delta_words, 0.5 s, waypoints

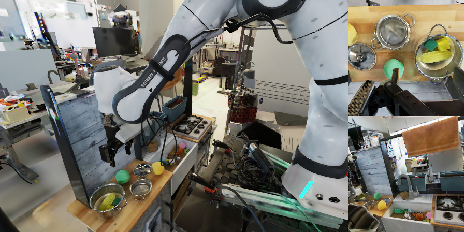R -201 444 524, -1 100 2, -50 1 -87, 74. Camera 669, 0 44 90, 100 0 0

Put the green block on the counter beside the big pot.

R left 31 down 102 near 25 tipnear 5 ccw 38 tipright 5 close 33
